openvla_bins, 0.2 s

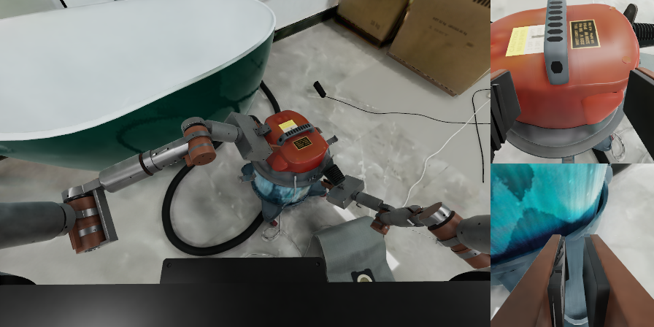R 366 89 1069, -57 -28 77, 75 -57 34, 9. L 80 -73 744, 71 4 71, 42 79 -46, 60. Base. Camera 1106, 1 -50 -86

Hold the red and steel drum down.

128 128 128 128 128 128 30 136 125 129 127 128 128 214 128 128 128
